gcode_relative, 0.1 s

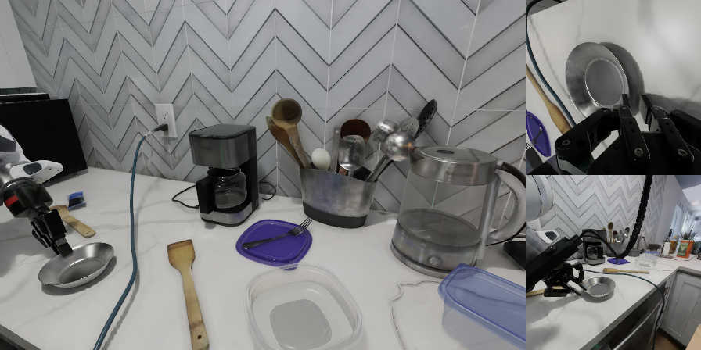R 409 224 26, 5 -59 -80, -5 80 -59, 20. Camera 247 -427 382, 78 51 -36, 53 -84 -3

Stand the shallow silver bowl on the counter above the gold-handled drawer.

G91 G1 X-0.4 Y5.2 Z16.5 A-0.2 B0.0 C-0.1 S54.3
